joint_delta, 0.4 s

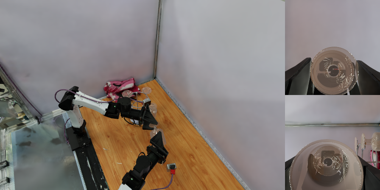R joints 24 66 45 22 3 91, 362 -110 348, 93 37 1, 0 3 -100, 67. L joints -36 90 67 22 6 -89, 381 -36 353, 74 -67 -2, 1 -1 100, 56. Camera 88 -442 1174, 31 57 -76, 88 -47 0

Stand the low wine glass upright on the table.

R497499498505497503459 L502499498503502498525
